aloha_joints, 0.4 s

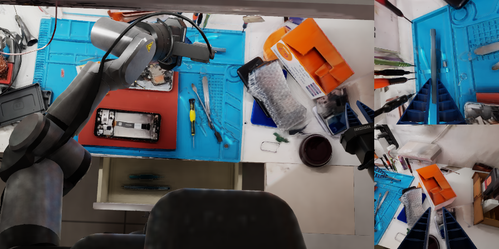R joints 21 -25 -32 -142 123 -67 73, 337 -327 225, 78 19 -60, 25 -97 1, 19. L joints -55 20 -38 -51 -118 -52 -10, 525 21 39, 30 -47 -83, -91 11 -39, 9. Camera 138 7 1120, 17 1 -99, 4 -100 0
[-0.957, 0.341, -0.665, -0.896, -2.059, -0.906, -0.170, 0.09, 0.370, -0.444, -0.555, -2.470, 2.144, -1.170, 1.273, 0.19]

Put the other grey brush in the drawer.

[-0.932, 0.428, -0.714, -1.101, -2.087, -0.953, -0.317, 0.00, 0.370, -0.444, -0.555, -2.470, 2.144, -1.170, 1.273, 0.19]
